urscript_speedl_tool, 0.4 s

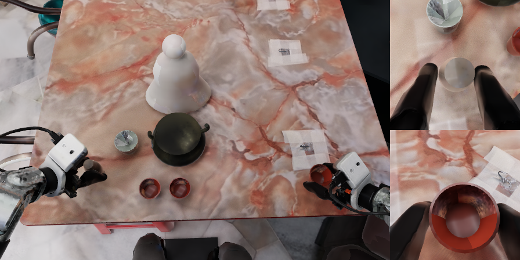R 274 664 188, -51 64 57, 75 1 66, 49. L -221 636 196, 38 82 43, 75 -1 -66, 35. Camera 1059, 0 91 41, 100 0 0

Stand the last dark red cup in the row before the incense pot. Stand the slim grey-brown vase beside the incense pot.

speedl(in_tool([0.024, -0.040, 0.032, 0.08, 0.01, -0.07]), a=5) # right
rq_move(148) # right
speedl(in_tool([0.018, 0.011, 0.002, -0.04, 0.01, 0.04]), a=5) # left
rq_move(196) # left
